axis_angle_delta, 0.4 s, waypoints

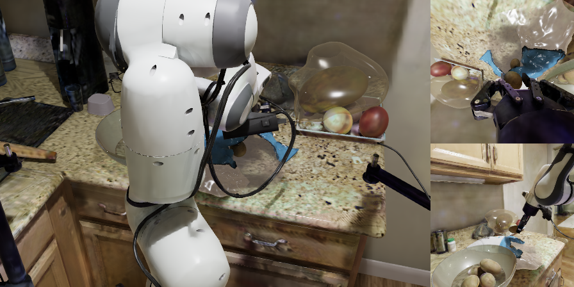R 549 -140 151, 50 -13 -86, -6 98 -18, 54. Camera -516 -82 866, 81 2 -59, 3 -100 0

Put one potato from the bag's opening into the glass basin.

position: 0.2 16.8 3.3; rotation: 0.05 0.82 0.57 21.9; gripper: 1.5
